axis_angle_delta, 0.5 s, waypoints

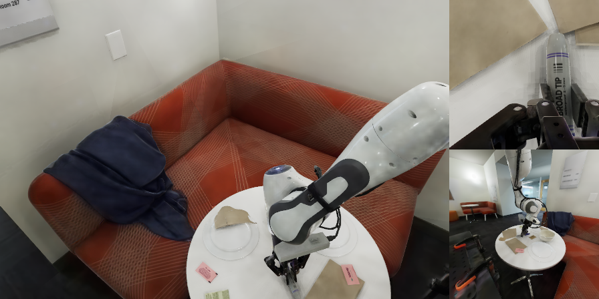R 542 79 18, -34 26 -90, 61 79 0, 20. Camera 437 472 869, 47 -58 -67, -80 -59 -5

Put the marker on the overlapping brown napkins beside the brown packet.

position: 0.0 -0.3 0.0; rotation: 0.22 0.71 0.67 0.5; gripper: 0.5
